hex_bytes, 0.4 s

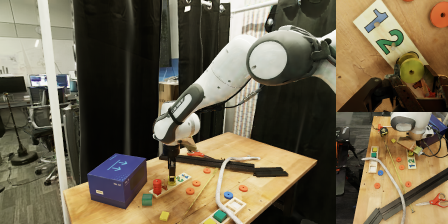R 6 486 743, 1 100 0, 4 0 -100, 35. Camera 537, -1 24 97, 100 2 0

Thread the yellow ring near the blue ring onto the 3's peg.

7D17B1892800800800B18
